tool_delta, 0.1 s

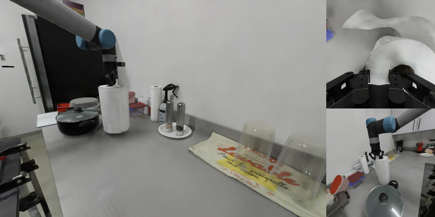R -312 145 831, 0 100 0, 3 0 -100, 27. Camera 438, 1 31 95, 100 -3 0

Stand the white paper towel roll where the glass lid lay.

R530562500500500500473
